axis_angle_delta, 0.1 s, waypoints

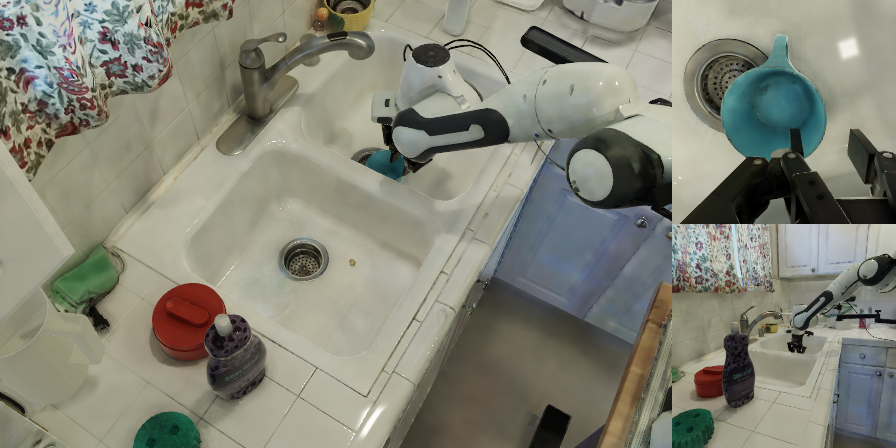R 680 -367 -94, 9 -3 -100, -93 36 -9, 40. Camera 362 481 1007, 28 -48 -83, -87 -50 0

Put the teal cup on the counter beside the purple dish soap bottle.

position: -0.2 0.2 0.1; rotation: 0.31 0.92 0.24 0.4; gripper: 4.0
